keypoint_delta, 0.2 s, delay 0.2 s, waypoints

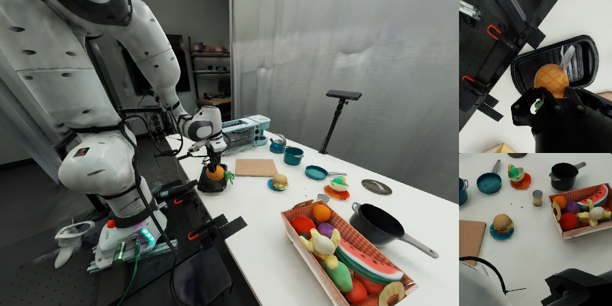R -96 458 603, -4 100 0, 27 1 96, 37. Camera 527, -2 49 87, 100 5 0

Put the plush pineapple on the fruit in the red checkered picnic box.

R546364445518499533497499462
